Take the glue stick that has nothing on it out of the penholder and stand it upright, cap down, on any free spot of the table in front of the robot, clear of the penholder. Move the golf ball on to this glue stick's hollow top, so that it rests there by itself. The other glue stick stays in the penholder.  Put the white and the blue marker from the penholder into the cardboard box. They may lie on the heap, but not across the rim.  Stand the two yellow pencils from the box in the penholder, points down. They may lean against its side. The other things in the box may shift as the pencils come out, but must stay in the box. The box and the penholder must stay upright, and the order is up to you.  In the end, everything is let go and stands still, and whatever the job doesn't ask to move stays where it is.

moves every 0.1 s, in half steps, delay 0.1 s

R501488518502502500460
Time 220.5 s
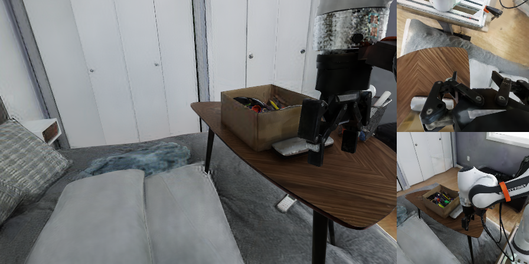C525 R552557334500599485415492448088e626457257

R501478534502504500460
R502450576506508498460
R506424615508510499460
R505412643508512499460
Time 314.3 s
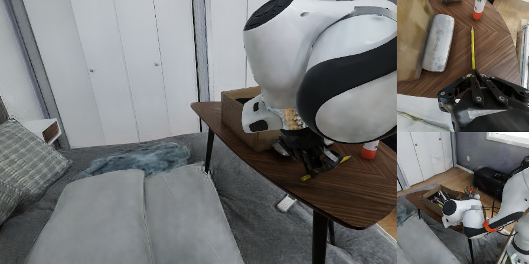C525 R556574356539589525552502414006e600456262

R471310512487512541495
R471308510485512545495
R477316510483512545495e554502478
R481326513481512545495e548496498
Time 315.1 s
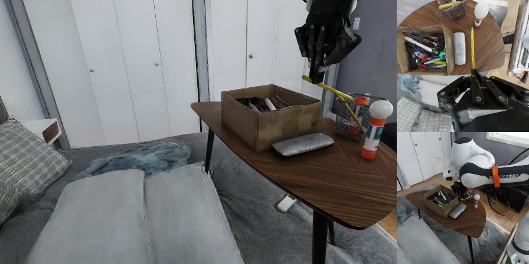C525 R555527367501599514531513406006e613458253

R554390582473514564495
R567404597473514564495
R578416606473514566495
R584424613473514566495
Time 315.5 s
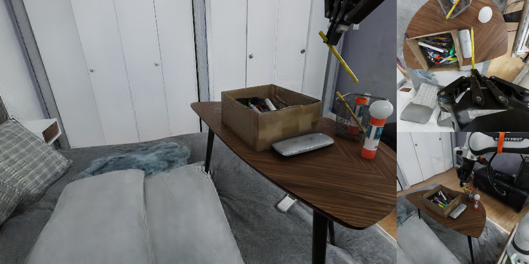C525 R565512379471595507516512402006e617456259

R590434615475512566495
R594442615477512566495
R581470600482508553495
R568496585487502539495
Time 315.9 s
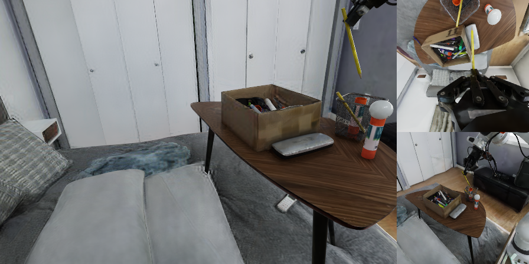C525 R581505395442581503500504400006e619453272

R544526559492496523495
R527546542497492514495
R514540527499490508495
R509526519501490508495
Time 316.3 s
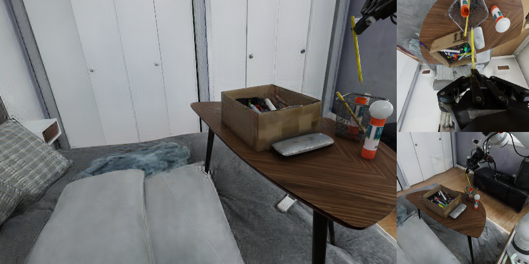C525 R590511403434575502497499400006e620453283

R503508514502492506495
R499494510504494506495
R497486508504494506495
R497484508504494506495
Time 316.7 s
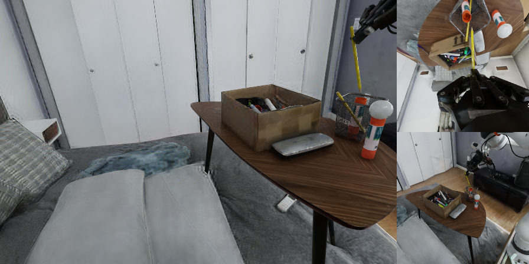C525 R591515404434575500498498400006e620453286

R497484508504494506495
R497484508504494506495
R498486506504494506495
R498490504502496504495
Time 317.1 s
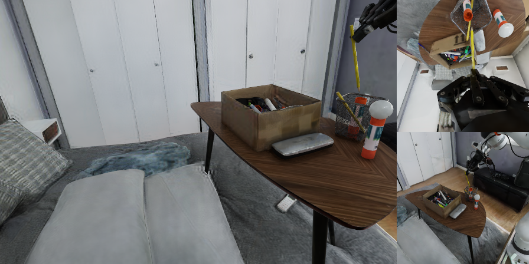C525 R591514405433574501499500400006e620453286

R498494502
hold
hold
hold
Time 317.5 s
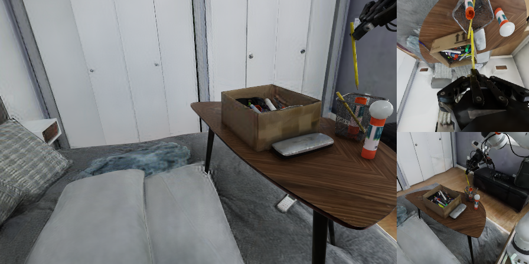C525 R591513405432573500500500400006e620453287

hold
hold
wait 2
R503504490500494502495
R507506482500488502495
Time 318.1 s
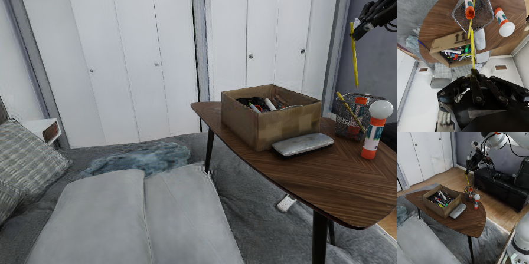C525 R591513405432573500501500400006e620453288

R520514467500474506495
R531522456499462508495
R535540458500462506495
R533556466498466504495
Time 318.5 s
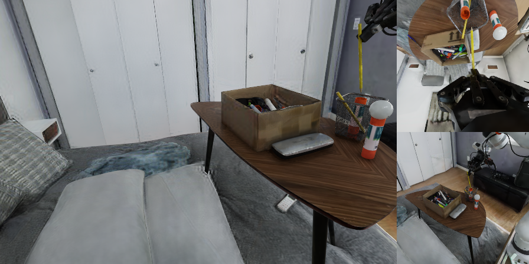C525 R593515400429570491514500401006e620453289

R524578480498476500495
R515594489498486498495
R511602493498492496495
R509606493
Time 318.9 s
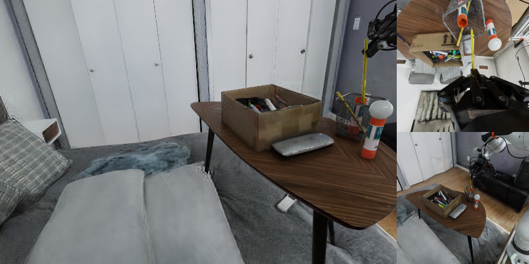C525 R596524397429567481525500403006e621454295

R508596495
R508586495502500494495
R506568494504502494495
R504558496504502494495
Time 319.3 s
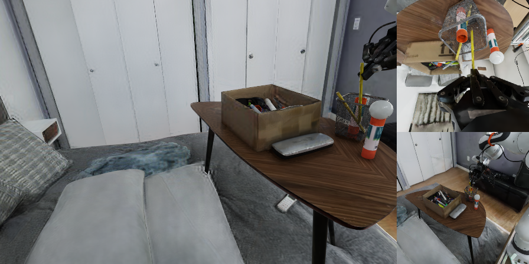C525 R596537397429567479527499404006e620455299

R504542496504502496495
R502534496
R500524498
R500518498
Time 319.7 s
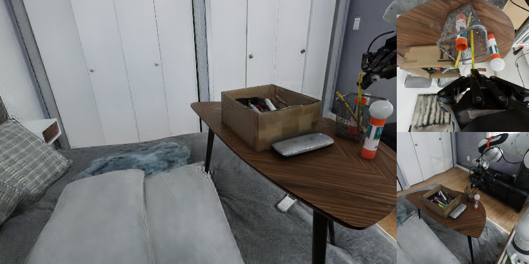C525 R597542396429568479527499404006e620455301

R500514498
R500514498
R500514498504502496514
R500514498504502496512
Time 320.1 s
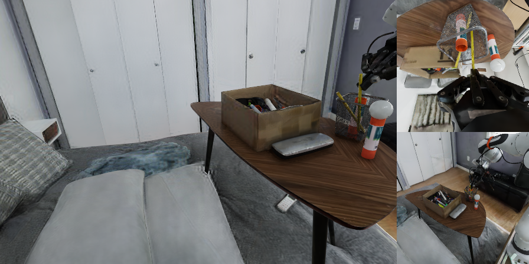C525 R597542397429568479527499404006e620455301

R498510496502502496512
R498504496
R500500494
R502496494
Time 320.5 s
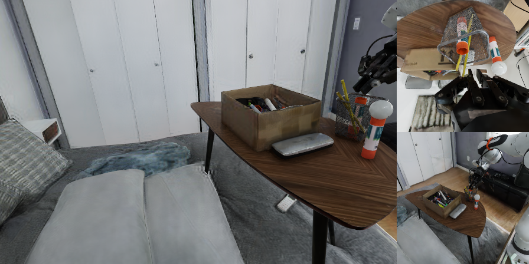C525 R596544397430569481526500404018e620455301

R504494494
R504496496
R504498496
hold
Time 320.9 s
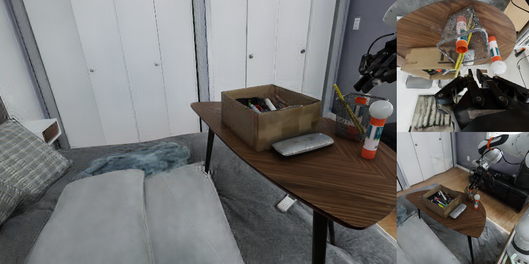C525 R597544396430569482526501403018e620455299

hold
hold
hold
hold
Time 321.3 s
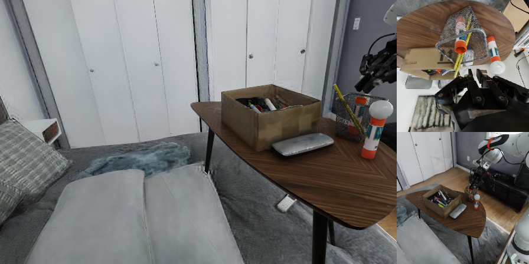C525 R597544396430569481526500403018e620455299

hold
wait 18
R506494504
R514488505
R529468508
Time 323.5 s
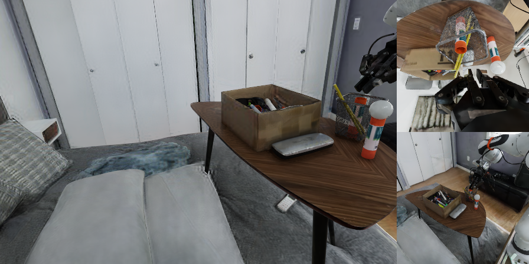C525 R597544396430569481526500403018e620455299

R543450509
R546412507
R544384505
R540370505498498502540
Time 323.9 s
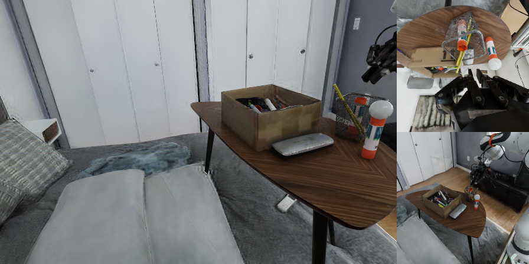C525 R602536398431570482525501403018e621455299

R540366503498498502540
R534392501498498502540
R528420498498498502540
R518456497498498502531
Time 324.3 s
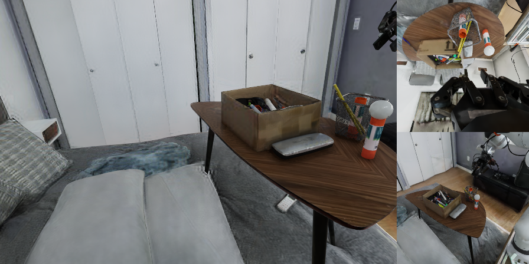C525 R607518400430570483525501403043e622455299

R510480495496498502522
R506492494496498502513
R504498494
R504496494
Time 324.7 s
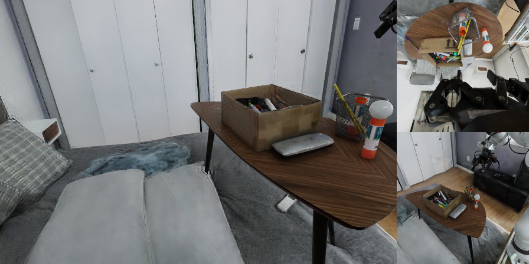C525 R608515400431570483525501403070e622455299

R504494494
R504494494
R502496496
hold
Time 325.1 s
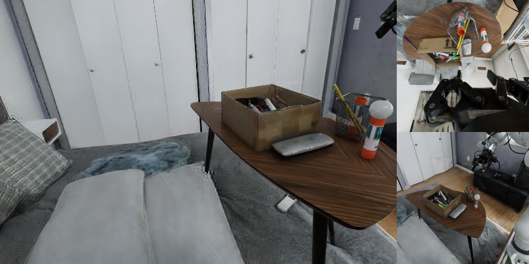C525 R609514400430569481526500403070e622455300

hold
hold
hold
hold
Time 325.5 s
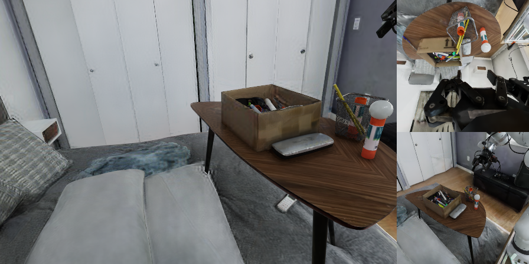C525 R609514399430569481526500403070e622455300

hold
hold
hold
hold
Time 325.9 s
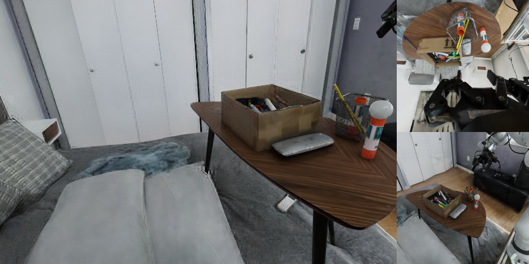C525 R609514399430569481526500403070e622455300

hold
hold
hold
hold
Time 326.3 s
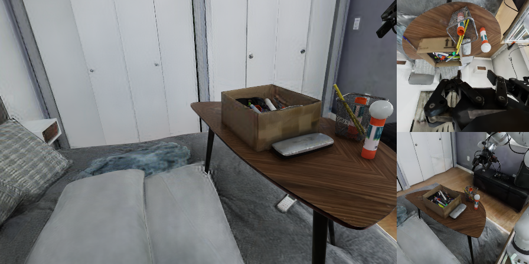C525 R609514399430569481526500403070e622455300

done
